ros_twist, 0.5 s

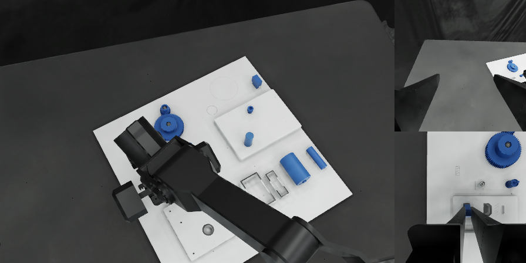R 411 -30 38, 34 9 -94, 27 -96 0, 6. L 354 252 291, 78 -1 -63, -1 -100 0, 86. Camera 156 -34 759, 43 -11 -90, -26 -97 -1

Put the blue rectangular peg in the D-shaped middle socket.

right_twist: {linear: {x: -0.001, y: -0.001, z: -0.012}, angular: {x: 0.00, y: 0.00, z: 0.00}}
right_gripper: {position: 0.002}
left_twist: {linear: {x: 0.000, y: 0.000, z: 0.000}, angular: {x: 0.00, y: 0.00, z: 0.00}}
left_gripper: {position: 0.086}
